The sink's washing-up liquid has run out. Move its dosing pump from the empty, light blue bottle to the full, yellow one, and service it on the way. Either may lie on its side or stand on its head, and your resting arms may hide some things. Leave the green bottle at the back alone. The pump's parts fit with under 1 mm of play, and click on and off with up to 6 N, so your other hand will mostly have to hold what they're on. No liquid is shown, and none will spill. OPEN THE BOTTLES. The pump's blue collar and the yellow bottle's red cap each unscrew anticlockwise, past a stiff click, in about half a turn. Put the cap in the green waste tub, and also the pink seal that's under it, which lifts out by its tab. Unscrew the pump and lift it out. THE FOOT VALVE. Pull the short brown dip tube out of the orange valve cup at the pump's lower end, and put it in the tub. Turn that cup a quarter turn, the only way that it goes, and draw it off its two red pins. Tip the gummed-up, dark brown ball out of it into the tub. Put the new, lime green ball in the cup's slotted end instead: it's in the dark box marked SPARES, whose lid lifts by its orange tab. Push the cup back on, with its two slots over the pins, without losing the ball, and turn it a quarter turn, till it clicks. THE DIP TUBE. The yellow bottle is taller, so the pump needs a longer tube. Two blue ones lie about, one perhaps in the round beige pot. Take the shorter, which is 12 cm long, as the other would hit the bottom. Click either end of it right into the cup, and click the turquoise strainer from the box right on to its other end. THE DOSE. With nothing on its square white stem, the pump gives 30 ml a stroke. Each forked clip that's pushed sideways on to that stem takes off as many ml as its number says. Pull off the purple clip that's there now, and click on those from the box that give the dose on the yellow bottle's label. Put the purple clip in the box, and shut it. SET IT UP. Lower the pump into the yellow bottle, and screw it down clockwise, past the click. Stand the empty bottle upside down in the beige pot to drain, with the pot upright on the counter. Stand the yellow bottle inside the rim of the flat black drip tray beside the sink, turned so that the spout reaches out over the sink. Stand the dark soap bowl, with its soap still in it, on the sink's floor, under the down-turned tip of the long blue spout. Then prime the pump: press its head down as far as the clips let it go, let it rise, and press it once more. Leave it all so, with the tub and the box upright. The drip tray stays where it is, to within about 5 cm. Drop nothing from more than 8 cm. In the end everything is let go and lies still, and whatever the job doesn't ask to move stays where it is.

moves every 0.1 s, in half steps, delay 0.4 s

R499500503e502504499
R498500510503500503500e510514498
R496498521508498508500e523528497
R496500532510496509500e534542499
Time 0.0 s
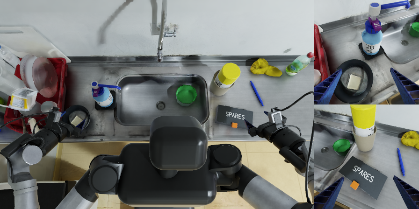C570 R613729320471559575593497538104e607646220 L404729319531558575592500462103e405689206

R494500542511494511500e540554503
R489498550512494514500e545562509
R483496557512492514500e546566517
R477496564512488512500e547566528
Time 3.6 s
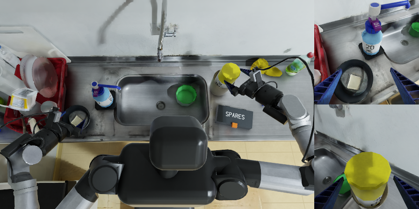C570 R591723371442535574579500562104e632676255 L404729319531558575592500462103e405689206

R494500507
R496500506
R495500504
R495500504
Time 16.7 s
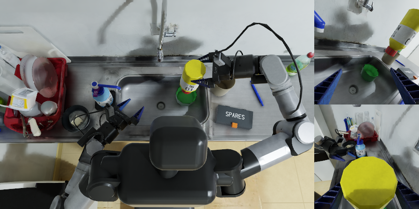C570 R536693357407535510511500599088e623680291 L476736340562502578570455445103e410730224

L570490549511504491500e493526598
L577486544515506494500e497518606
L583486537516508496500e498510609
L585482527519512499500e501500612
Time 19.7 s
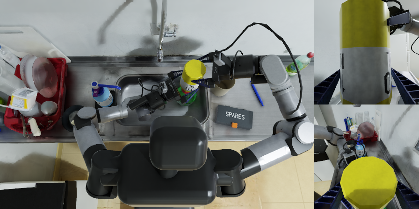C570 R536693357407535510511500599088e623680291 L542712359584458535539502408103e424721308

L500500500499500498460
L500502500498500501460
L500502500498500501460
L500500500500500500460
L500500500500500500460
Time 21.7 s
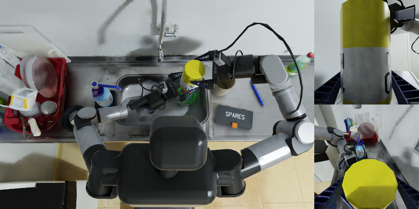C570 R535692357407534510511500599102e624680291 L542713359584458535540501408088e424721308

R522494500e502496495
R566478496e508488484
R599460493e511480474
R585462495e509482479
R539480499e503492492
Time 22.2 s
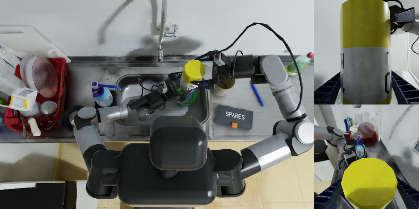C570 R537693357407535510510500599102e624680290 L542713359584458535539502408088e424721308

R507492501
hold
hold
hold
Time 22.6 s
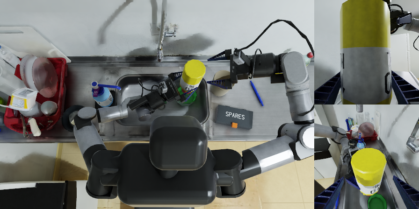C570 R552687356407535510511500599102e625677287 L542713359584458535539502408088e424721308

hold
hold
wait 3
L502506504494502502490e500500500
L505520511482502503490e500500500
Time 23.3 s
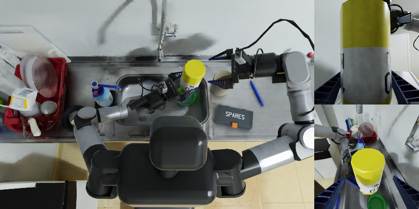C570 R552686356407534510511500599102e625677287 L542713359584458535539502408088e424721308

L507540523467504503490e500502500
L512560528450508504490e502502499
L513576531435508506490e502504499
L514588522424510504490e501504497
L515596509414512501490e504504498
L513602495406512503490e504504498
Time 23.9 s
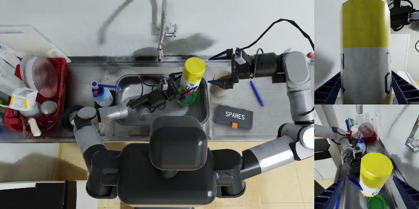C570 R552686356407534510511500599102e625677287 L544720363586469541536479409088e424721308

L513598475400512501490e501506497
L513586453397512498490e503506497
L513574434396512496490e504506498
L511556422399514497490e504504498
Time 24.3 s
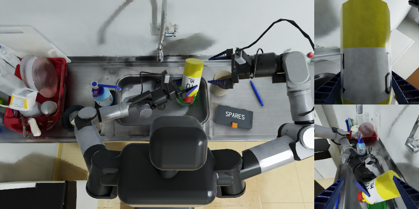C570 R552686356407534510511500599102e625677287 L547740366590499544530428437088e425722308

L510538411403516497490e504506498
L508518410410514497490e504506498
L504502412419514497490e501504497
L500492418430516499490e501504497
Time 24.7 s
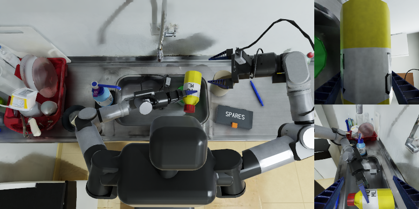C570 R552686356407534510511500599102e625677287 L550755353593525526525403504088e425723308

L497486432444514500490e501504497
L496486450456510499490e501504497
L497492467473508498490e501504497
L499500481489504500490e499502498
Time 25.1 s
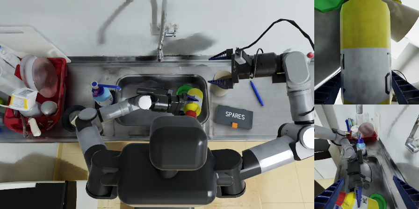C570 R552686356407534510511500599102e625677287 L551756335595531499526422557088e426724308

L498502490
L498502490
L497502488
L497502488
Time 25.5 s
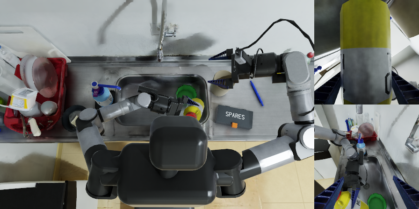C570 R552686356407534510511500599102e625677287 L551754329595529489528434570088e426724308

L499502492
L500502494
hold
hold
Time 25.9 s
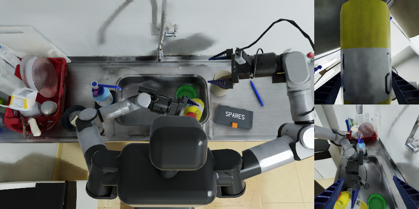C570 R552686356407534510511500599102e625677287 L551754329595529489528434570088e426724308

hold
L501504502496500502490e505500502
L505516507489500505490e514500507
L511530517479500511490e530498515
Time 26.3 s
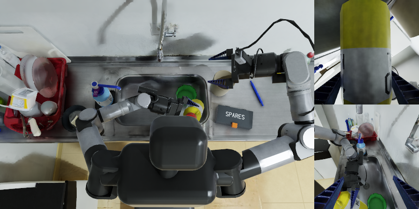C570 R552686356407534510511500599102e625677287 L551754328595529488529435570088e427724308

L515538524469498515490e542494523
L517542530463496520490e550490527
L515546531460496523490e558488525
L514540529460496523490e560486525
L512534530462494523490e559484523
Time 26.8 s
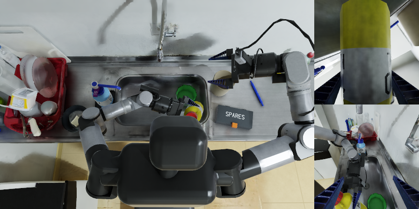C570 R552686356407534510511500599102e625677287 L552759330593533483532449579088e432724310

L511526526465492521490e555482518
L507520523473494518490e547484515
L505514517479496513490e539486510
L504506514486496508490e525490507
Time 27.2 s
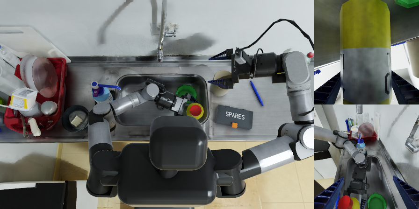C570 R552686356407534510511500599102e625677287 L556768335587541474536481591088e443721315

L501502508495498504490e510496502
L500500504
L499496503
hold
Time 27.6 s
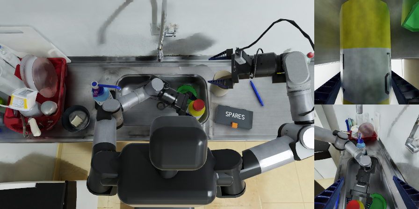C570 R552686356407534510511500599102e625677287 L557771338584545470533500594088e451719317

hold
hold
hold
hold
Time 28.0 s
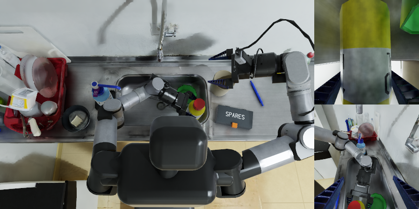C570 R552686356407534510511500599102e625677287 L557771338584546470533500594088e452719317

hold
L500504500
L500508500
L502512499
L501512497
L501510497
L499510498
L501508497
L502508499
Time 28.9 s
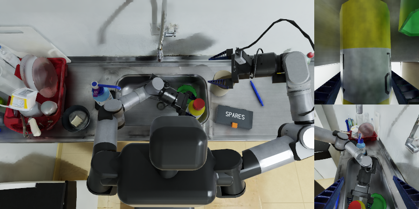C570 R552686356407534510511500599102e625677287 L557773338584546470533500594088e453719317

L501508497
L499508498
L499508498
L501508497
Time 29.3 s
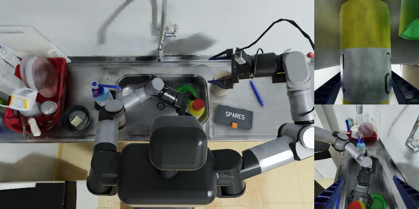C570 R552686356407534510511500599102e625677287 L557774338584546471533500594088e454720317

L501510497
L501510497
L499508498
L501506497
